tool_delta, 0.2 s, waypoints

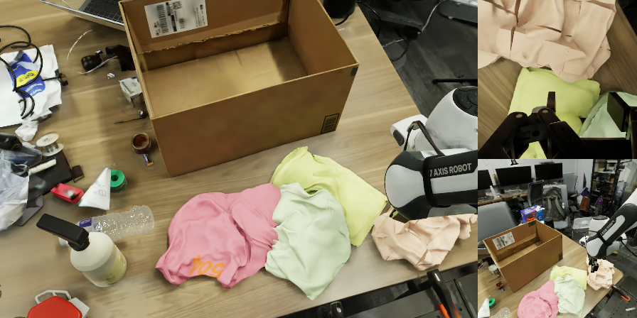R 333 847 375, -1 100 -2, -38 -2 -92, 54. Camera 997, 0 87 49, 100 0 0

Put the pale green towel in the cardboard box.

R442534496503500542499
